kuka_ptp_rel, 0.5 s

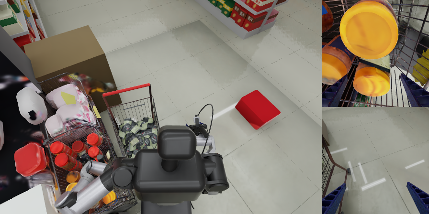R joints 2 -9 0 -120 -13 57 -94, 434 -231 211, 79 10 -60, 13 -99 1, 103. L joints 50 61 6 -127 52 74 46, -19 417 146, -23 3 -97, 48 -86 -15, 91. Camera -167 39 1485, 51 -1 -86, -1 -100 0

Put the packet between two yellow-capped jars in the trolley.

L: PTP_REL {A1 5.83, A2 2.57, A3 1.07, A4 3.68, A5 6.42, A6 -12.32, A7 23.75}
L: GRIP(91.7)
